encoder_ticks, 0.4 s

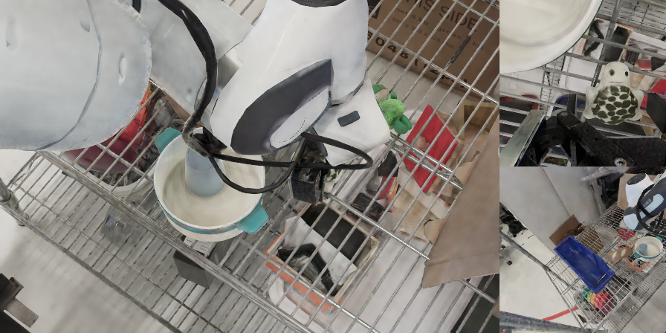R joints 11 57 -16 -89 12 144 64, 696 -62 13, 2 -11 -99, 95 31 -1, 73. Camera 323 -244 912, 32 26 -91, 62 -78 0
2168,2697,1864,1040,2184,3692,2774,73

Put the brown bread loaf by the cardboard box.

2175,2626,1858,990,2198,3672,2813,88
